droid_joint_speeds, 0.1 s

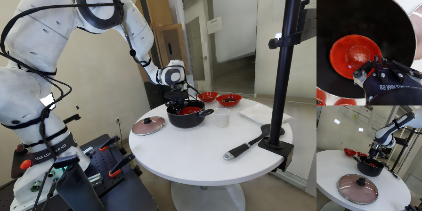R joints -17 45 17 -104 -9 144 -25, 624 21 54, -7 12 -99, -49 86 13, 13. Camera 128 -522 399, 51 80 -33, 77 -59 -23

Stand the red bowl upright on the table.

[-0.13, -0.48, 0.16, -0.11, 0.08, -0.36, -0.01, 1.00]
